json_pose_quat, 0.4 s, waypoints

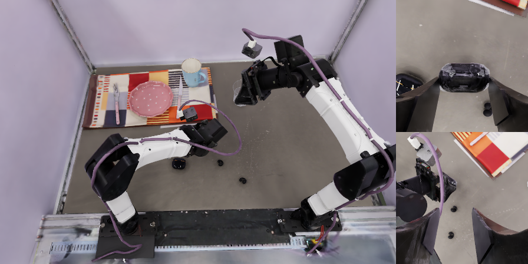R 318 -82 298, 32 75 -58, 76 -57 -31, 47. L 276 60 72, 65 13 -75, 34 -93 13, 67. Camera -179 29 951, 50 3 -87, -1 -100 -5
{"right": {"position": [0.318, -0.082, 0.298], "rotation": [0.320, -0.824, -0.336, -0.327], "gripper": 0.047}, "left": {"position": [0.276, 0.060, 0.072], "rotation": [0.000, -0.917, -0.184, -0.353], "gripper": 0.067}}

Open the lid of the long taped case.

{"right": {"position": [0.309, -0.071, 0.256], "rotation": [0.385, -0.860, -0.229, -0.247], "gripper": 0.048}, "left": {"position": [0.268, 0.025, 0.115], "rotation": [-0.169, -0.886, -0.076, -0.426], "gripper": 0.027}}
